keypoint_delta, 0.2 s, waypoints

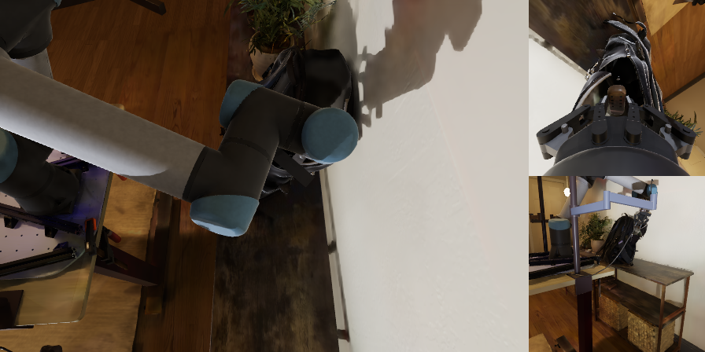R 97 567 373, 2 85 53, -77 -33 55, 34. Camera 903, 0 90 44, 100 0 0

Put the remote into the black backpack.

R500500500478490516522509484
